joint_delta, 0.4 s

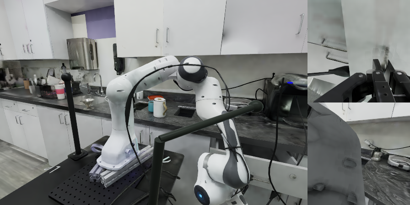R joints -61 66 -30 -116 142 86 -78, 151 -609 -134, 78 -58 -22, 27 0 96, 10. Camera -553 -419 389, 88 39 -26, 41 -91 0

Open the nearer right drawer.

R471498478463524490456490
